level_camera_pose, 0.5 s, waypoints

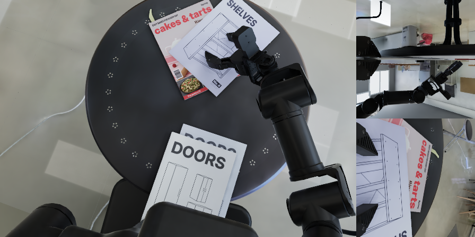R 122 1030 438, -49 67 56, 75 0 66, 84. L -98 1042 -104, 82 1 57, 1 -100 0, 3. Camera 1048, 0 98 19, 100 0 0
R531758360451567556575500566084 L476760224582501557501400500003

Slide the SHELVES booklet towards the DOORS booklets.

R531759359451567556575500566085 L476761224582501557501400500028
